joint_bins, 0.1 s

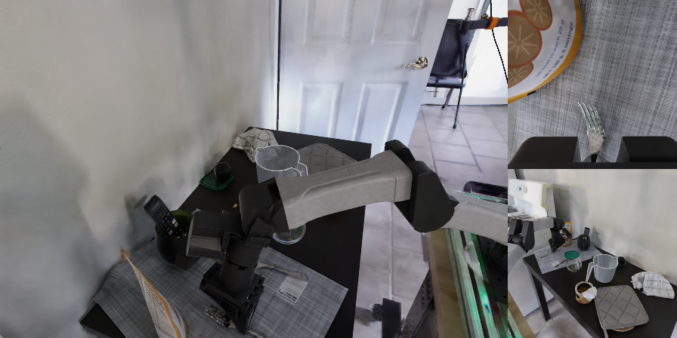R joints 30 156 145 -61 -9 34, 454 318 22, 19 28 -94, -1 -96 -29, 7. Camera 317 551 558, 34 -75 -57, -92 -39 -3

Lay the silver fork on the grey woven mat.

128 128 127 129 128 128 3
